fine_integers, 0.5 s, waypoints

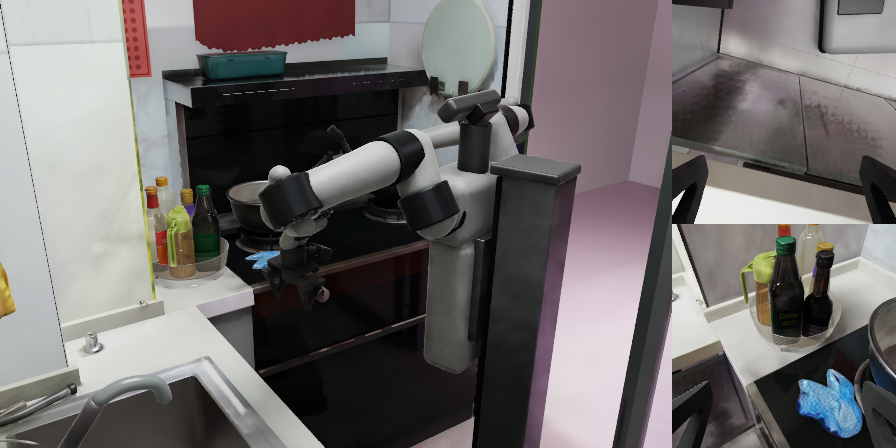R 546 -111 285, 70 63 -34, 67 -74 0, 89. L 356 173 96, 4 -1 -100, -100 3 -4, 89. Base. Camera -519 1053 725, 61 -72 -34, -76 -65 0
54631,-11148,28544,-21220,-8207,-14934,8931,35597,17319,9572,-21759,22397,-546,8928,0,0,0

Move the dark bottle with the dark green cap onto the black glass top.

54623,-11137,28541,-21189,-8230,-14947,8930,35593,17314,9570,-21762,22406,-544,8928,2572,-89,332
